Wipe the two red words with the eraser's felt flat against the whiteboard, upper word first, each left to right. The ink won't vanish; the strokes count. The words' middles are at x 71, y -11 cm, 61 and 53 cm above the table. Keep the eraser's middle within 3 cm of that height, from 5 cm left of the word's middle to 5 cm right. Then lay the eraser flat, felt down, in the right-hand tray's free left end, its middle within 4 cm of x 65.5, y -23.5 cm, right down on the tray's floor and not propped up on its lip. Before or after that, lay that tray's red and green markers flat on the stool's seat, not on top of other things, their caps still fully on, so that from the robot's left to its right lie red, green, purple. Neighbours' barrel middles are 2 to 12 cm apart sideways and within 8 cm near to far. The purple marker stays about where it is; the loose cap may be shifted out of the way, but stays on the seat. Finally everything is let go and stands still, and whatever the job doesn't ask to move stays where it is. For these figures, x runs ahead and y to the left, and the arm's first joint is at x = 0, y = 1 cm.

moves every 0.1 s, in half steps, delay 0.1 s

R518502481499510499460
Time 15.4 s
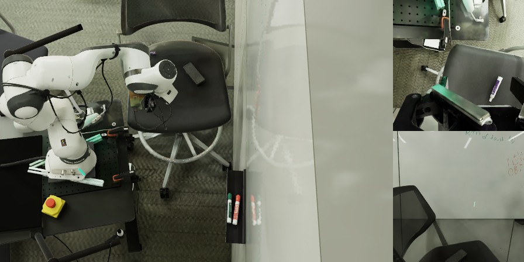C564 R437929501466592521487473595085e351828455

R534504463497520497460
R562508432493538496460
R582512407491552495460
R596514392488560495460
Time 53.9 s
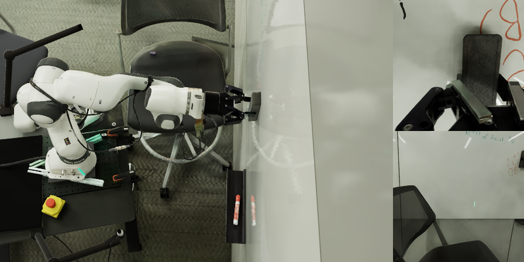C564 R540842436599513495505499600047e373828450

R527514417497514506490
R504510436497512506490
R482510440497514506490
R467518465497512506490
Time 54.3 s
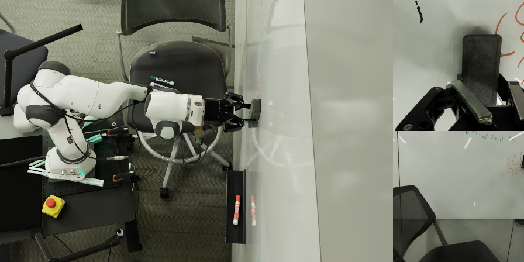C564 R540842433599513494506498600047e373829448

R455526496495510506490
R464542557495502506490
R473550600495498506490
R483554623494496503490
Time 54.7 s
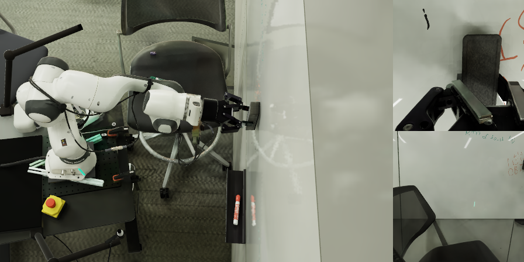C564 R538846437598515490510497599047e373828453

R489554625494496503490
R493556621492498503490
R494554614492500503490
R496550605490500502490
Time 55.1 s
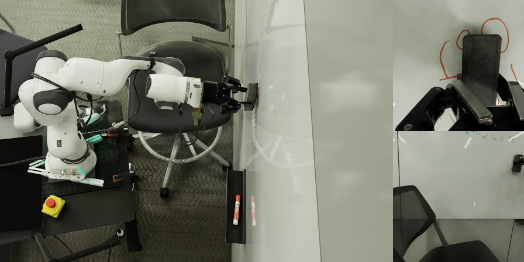C564 R539853459599516494507496600047e376828460

R502542599490500502490
R514528564492500500490
R526518534492502500490
R530506506492502500490
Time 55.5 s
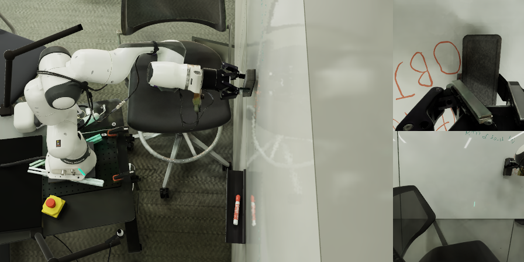C564 R540860474599516496505496600047e381829463

R531502490492504500490
R519496488492504500490
R514496488492502500490
R514496488492502500490
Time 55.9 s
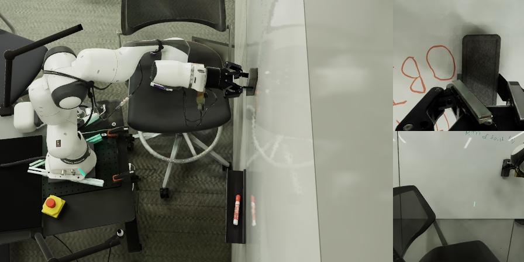C564 R542860475599516495506497600047e384830464

R514496488492502500490
R510496468492506500490
R508496450493510502490
R507496430493512502490
R505496415494512500490
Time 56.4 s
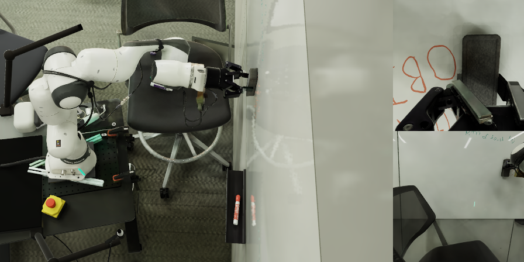C564 R542860474599516494507497600047e384830464

R504496398494510500490
R503496381494510500490
R503496367494510500490
R501498360496512502490
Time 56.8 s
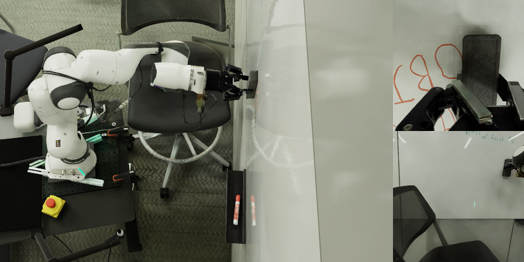C564 R542860469599515493507498600047e383830463

R504500360497510503490
R508502364496510504490
R512504365497510506490
R514506363497510506490
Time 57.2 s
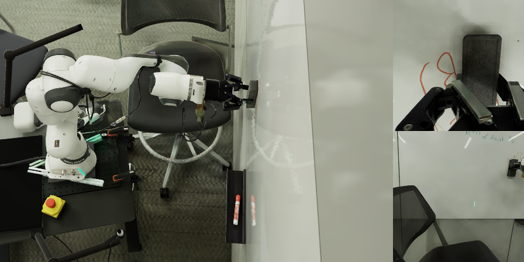C564 R541859459599513493507499600047e381829460

R518506362497510506490
R521508356497510506490
R520508353499512507490
R520510350499512507490
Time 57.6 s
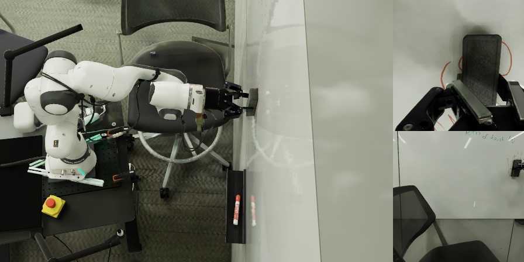C564 R541859451599513494506499600047e380829458

R522510349499514507490
R523510350499514507490
R523510356499514507490
R527508370499512507490
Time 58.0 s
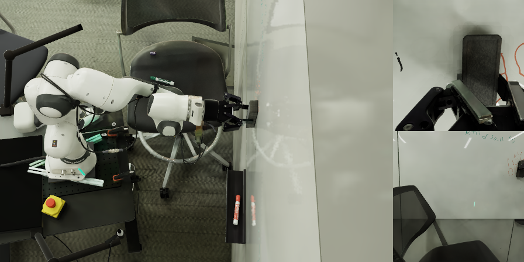C564 R540860440599513494507499600047e380829455

R528506398499510504490
R529506421499510504490
R511504437499510504490
R492504447500510503490
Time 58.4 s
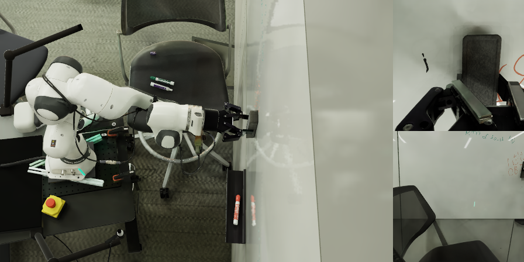C564 R540860433599514493507500600047e381829453

R469504448500510503490
R450504451499510504490
R452504464499508504490
R455500478
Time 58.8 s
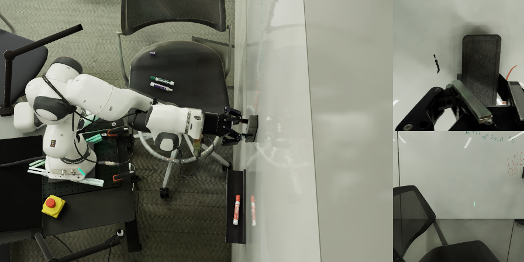C564 R539861428598514490510500600047e381829453

R460498490
R462498495
R464498494
R464500494
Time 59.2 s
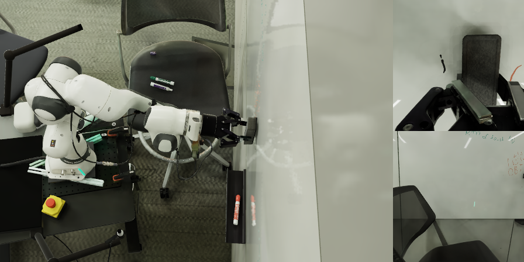C564 R537861427598515489511499599047e379829453

R469498496
R476498497
R486500501
R496502502
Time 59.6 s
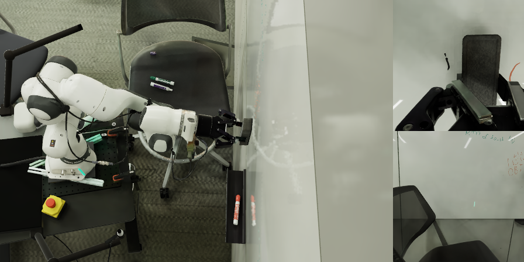C564 R533861426598515489512499599047e376828453

R503502500
R507502498
R508500497
R508500497
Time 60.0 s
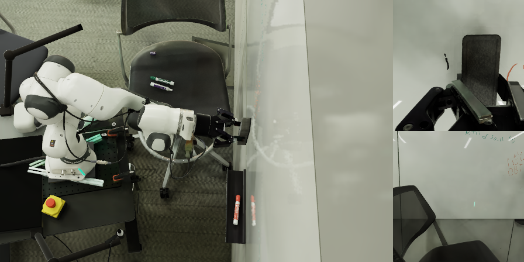C564 R532861426598516488512501599047e374828454

R508498497
R507498498
R507498498
R507500498
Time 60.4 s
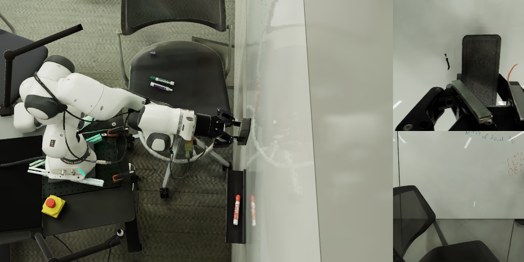C564 R532861426598516488512500599047e374828454

R508500500
R493522507510502504490
R481542515519504512490
R466572523538510521490
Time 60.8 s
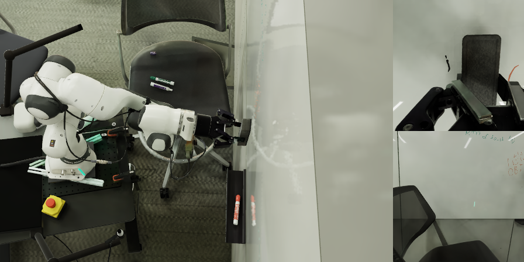C564 R533863426598518487513499599047e374828454

R450594530551514527490
R443606532562520533490
R440610530567524534490
R449612521570528537490
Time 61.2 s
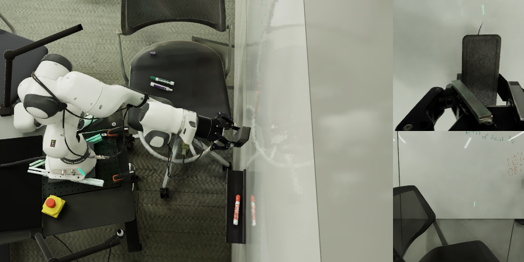C564 R529879428592537486524477594047e372828455

R457616512570532537490
R466618501570536537490
R473620497568540538490
R481622494568542538490
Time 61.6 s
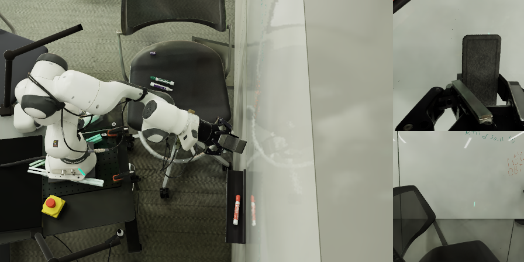C564 R525897429580559488545455577047e371828454

R493620493567546537490
R504618490565548538490
R512616490563550538490
R519614488561550537490
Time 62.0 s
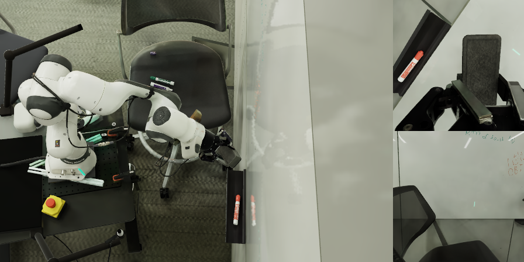C564 R522914429565576494567447552047e375828454

R525614485560552538490
R532622483557554539490
R536628481556554540490
R540622480541544535490
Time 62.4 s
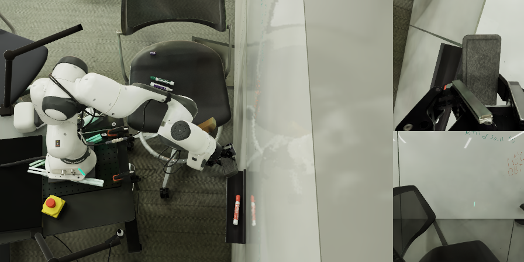C564 R523934429546588508587453514047e390832454

R541614476530536530490
R536576476516524518490
R525542479509518511490
R515512484503512506490
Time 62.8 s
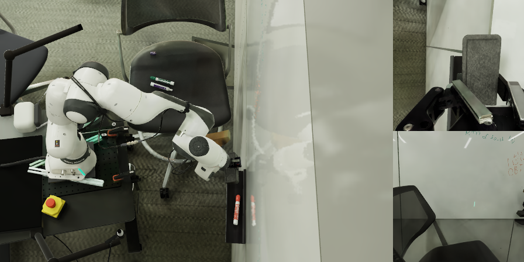C564 R527949428537592514593463499046e402837454

R507496487503510503490
R502490486503510503490
R499492486503510503490
R497496486501508501490
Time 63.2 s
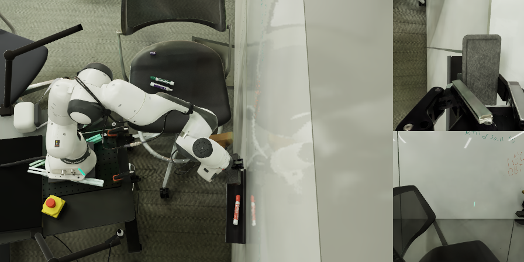C564 R529948427537592514593463496046e404839454

R495500490
R496502496
R496502499
R497502500
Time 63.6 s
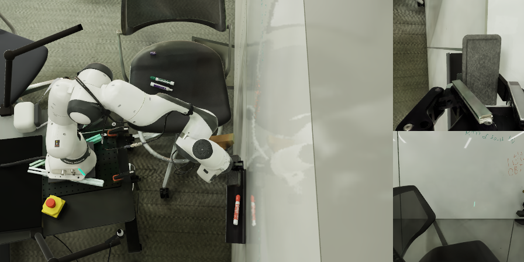C564 R529948426537592514593464493046e404839454

R497502500
R497502500
R497502500
R497502500
R497502500
R497502500
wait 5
R506516500
R511536500
R513534498
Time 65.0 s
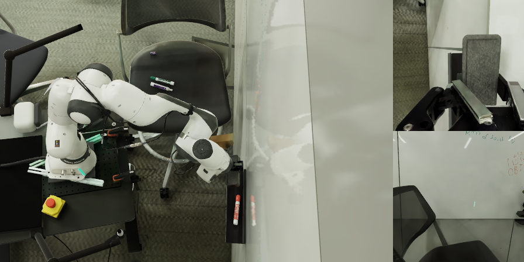C564 R528949426536592514593465494046e405839454

R518542498
R523542499
R527538500
R527534500
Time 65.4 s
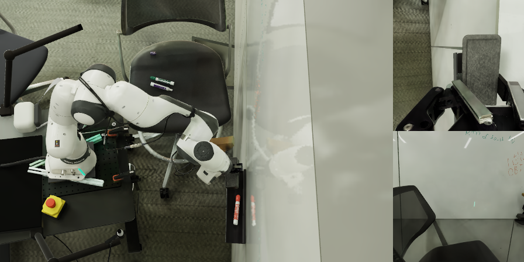C564 R527956426534593513594466493046e408841454

R525528499500496494490
R524524498500496494490
R524514498500496494490
R524514498501498493490
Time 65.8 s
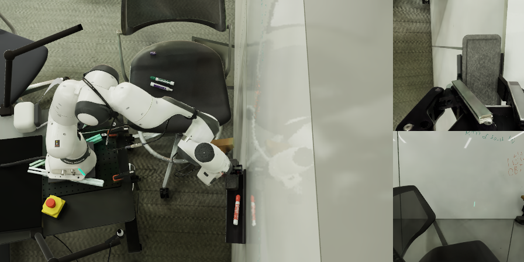C564 R527960426533593513594467493046e410842454

R524514498501498493490
R524518498501498493490
R522518496501498493490
R521516498500496494490
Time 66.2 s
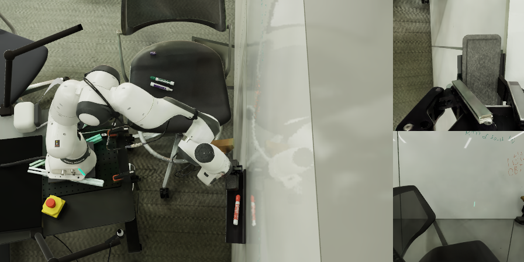C564 R528960426534593513594466493046e410843454

R520516496501496496490
R518516498
R517512496
R517510496
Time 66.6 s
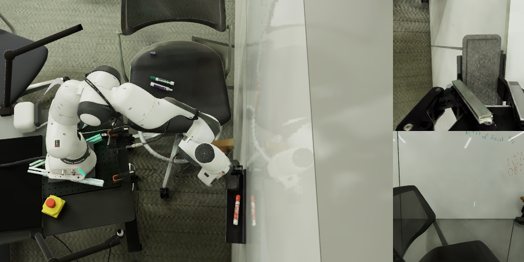C564 R528961426534593513594466494046e411843454

R515508495
R513504495
R511504497
R510506498
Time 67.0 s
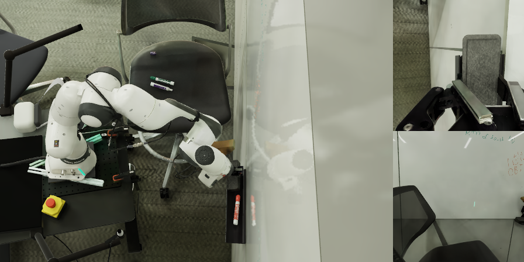C564 R529962426535592514594465494046e412844453

R508506497
R506506500
R500504500
R494502500
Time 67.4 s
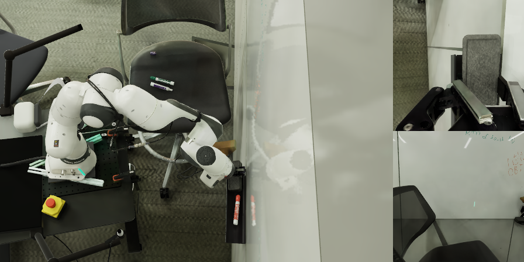C564 R531962426536592513593464494046e413845453

R492500500
R490500502
R490500502
R490500502
R490500502
R490500502500500500514
R490500502500500500514
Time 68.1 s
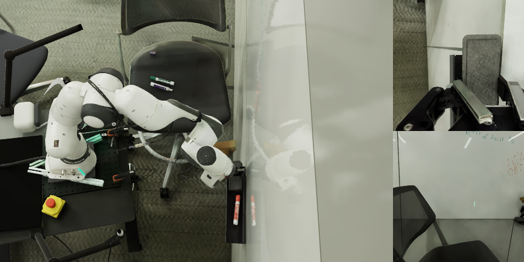C564 R532963426536592513593464494046e413845453

R490500502500500500514
R487502502501500501508
R487506502
R490506502
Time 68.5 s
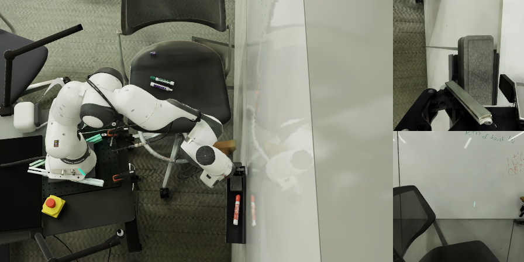C564 R532962425537592513593463494060e412844453

R490506502
R490506502
R490506502
R490506502
R490506502
R490506502
R483482504
R476458502
R467422486499500501500
R465386468497502500500
R473400426491510498486
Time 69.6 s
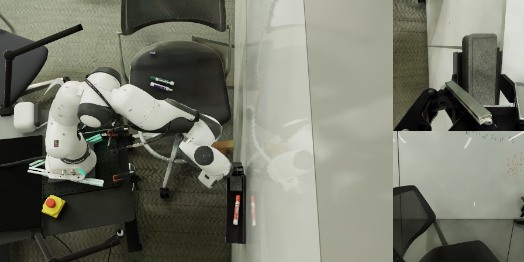C564 R529958423536592512593464495060e410842453

R478428396488516495486
R485468375486520495479
R491496362483522495489
R504502368478520494483
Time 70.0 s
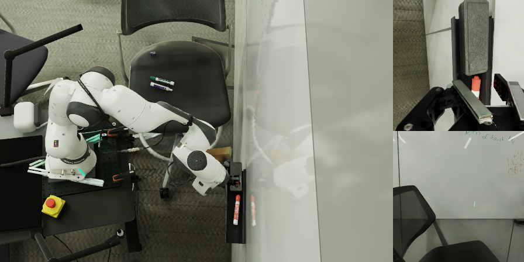C564 R524951406539592505592462490037e406840451

R512504381478518494492
R521498421484512494493
R526490456488506495500
R532480477491502495500
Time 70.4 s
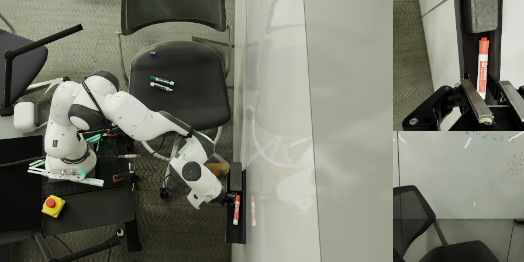C564 R521955393539592496591460485029e408841449

R532474486494500495500
R532472489494500495500
R532474489494500495500
R528478490496500496500
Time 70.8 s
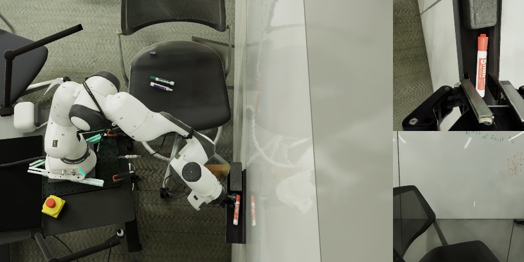C564 R523953392541591495590459486029e408842448

R518488492
R510498495
R503504497
R499504499
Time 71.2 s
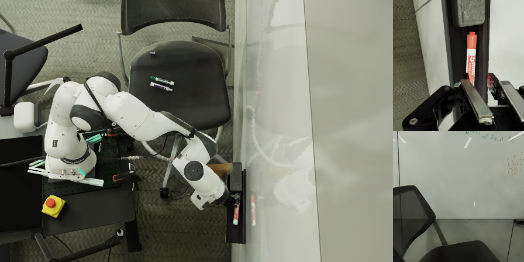C564 R526952391542591494590458487029e409842448

hold
hold
R499498501
R499498504
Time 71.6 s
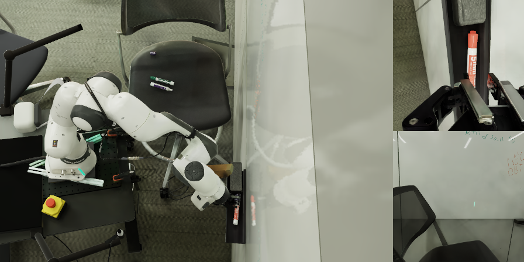C564 R526952391542591494590458486029e409842448

R499498504
hold
hold
hold
